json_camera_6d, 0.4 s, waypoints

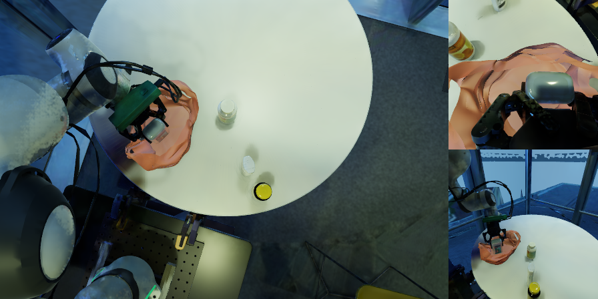R -191 -50 881, 41 51 75, -70 71 -10, 62. Camera 921, 0 -14 -99
{"arm": {"position": [-0.191, -0.050, 0.881], "rotation": [0.587, 0.482, -0.650, -0.696, 0.711, -0.100], "gripper": 0.062}}

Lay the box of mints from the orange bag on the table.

{"arm": {"position": [-0.191, -0.064, 0.775], "rotation": [0.588, 0.481, -0.651, -0.697, 0.710, -0.105], "gripper": 0.044}}
